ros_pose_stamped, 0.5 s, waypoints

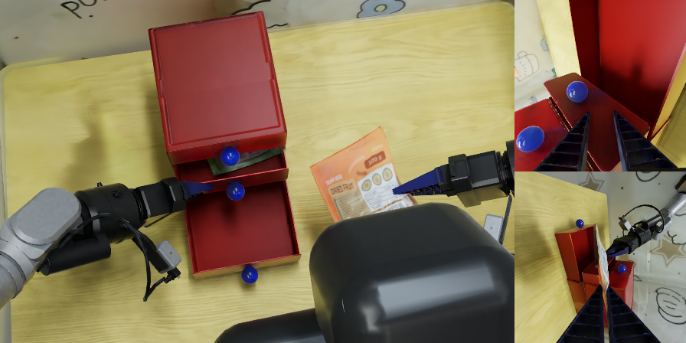R 250 -153 229, 2 91 -41, 11 40 91, 7. L 343 137 115, 13 -79 -60, 1 61 -79, 31. Camera 48 109 1266, 26 -6 -96, -21 -98 0
right_pose: {position: {x: 0.2498, y: -0.1530, z: 0.2294}, orientation: {x: -0.052, y: -0.837, z: -0.545, w: 0.021}}
right_gripper: {position: 0.0069}
left_pose: {position: {x: 0.3425, y: 0.1368, z: 0.1151}, orientation: {x: -0.025, y: 0.895, z: -0.442, w: 0.061}}
left_gripper: {position: 0.0314}

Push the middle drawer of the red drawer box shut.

right_pose: {position: {x: 0.2499, y: -0.1530, z: 0.2292}, orientation: {x: -0.051, y: -0.837, z: -0.544, w: 0.020}}
right_gripper: {position: 0.0002}
left_pose: {position: {x: 0.3715, y: 0.1366, z: 0.1161}, orientation: {x: -0.026, y: 0.894, z: -0.441, w: 0.074}}
left_gripper: {position: 0.0304}
